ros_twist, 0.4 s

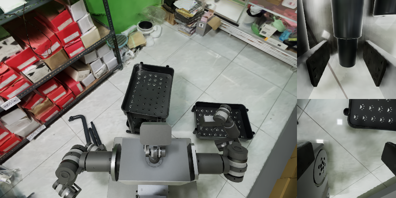R 298 -400 328, 1 2 -100, 4 -100 -2, 86. L 151 448 16, -1 0 -100, 49 -87 -1, 44. Camera -131 18 1430, 52 1 -86, 2 -100 0

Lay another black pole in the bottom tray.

right_twist: {linear: {x: 0.000, y: 0.000, z: 0.000}, angular: {x: 0.00, y: 0.00, z: 0.00}}
right_gripper: {position: 0.086}
left_twist: {linear: {x: -0.002, y: -0.003, z: 0.000}, angular: {x: 0.00, y: -0.01, z: 0.00}}
left_gripper: {position: 0.044}
